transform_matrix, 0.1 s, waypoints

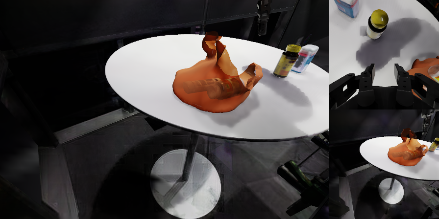R 599 -75 144, -36 7 -93, -51 82 26, 36. Camera 264 528 261, 66 -42 -62, -52 -85 3
matrix: -0.781 -0.512 -0.359 0.599 -0.569 0.819 0.070 -0.075 0.258 0.258 -0.931 0.144; gripper: 0.036

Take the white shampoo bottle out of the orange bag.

matrix: -0.552 -0.829 -0.093 0.568 -0.827 0.529 0.191 0.021 -0.109 0.182 -0.977 0.151
